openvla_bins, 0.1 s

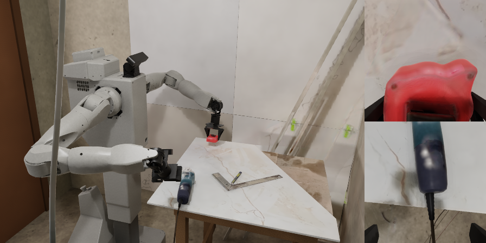R -49 251 1405, 26 52 81, 96 -5 -27, 80. L 203 106 2123, -10 98 16, -91 -15 40, 69. Base. Camera 893, 0 -94 -34

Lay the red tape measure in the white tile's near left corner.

128 128 128 128 128 128 230 120 125 136 128 125 127 80 128 128 128
